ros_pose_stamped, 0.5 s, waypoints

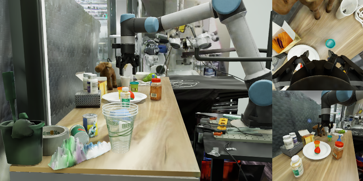R 660 -90 112, -1 1 -100, -71 -70 0, 76. Camera 521 1357 307, 7 -98 -19, -100 -7 0
pose: {position: {x: 0.6603, y: -0.0901, z: 0.1117}, orientation: {x: -0.923, y: 0.386, z: 0.004, w: 0.002}}
gripper: {position: 0.0755}

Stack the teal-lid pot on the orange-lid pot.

pose: {position: {x: 0.6322, y: -0.1505, z: 0.0903}, orientation: {x: -0.923, y: 0.385, z: 0.000, w: 0.002}}
gripper: {position: 0.0757}
